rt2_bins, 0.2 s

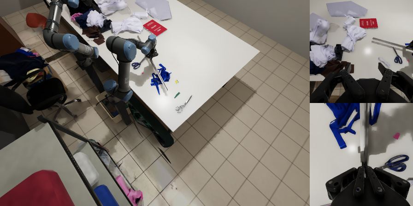R 580 -204 82, 3 9 -100, -95 31 0, 3. L 374 365 436, 48 0 -88, 1 -100 0, 88. Camera -187 -1091 1300, 31 32 -89, 74 -67 2

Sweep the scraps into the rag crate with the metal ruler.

0 86 118 127 128 129 116 254 128 128 128 128 128 128 0
